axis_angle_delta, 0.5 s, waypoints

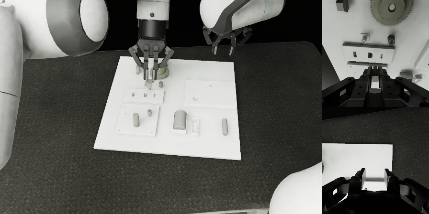R 630 -223 116, 20 -3 -98, -18 -98 -1, 35. L 575 -3 79, -51 10 -86, -12 -99 -5, 11. Camera -124 14 706, 67 -4 -74, -8 -100 -1

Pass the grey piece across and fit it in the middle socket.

right position: 0.5 0.1 -0.8; rotation: -0.97 -0.25 0.05 0.7; gripper: 3.5
left position: 0.8 1.0 -1.6; rotation: 0.49 -0.08 -0.87 4.6; gripper: 0.0
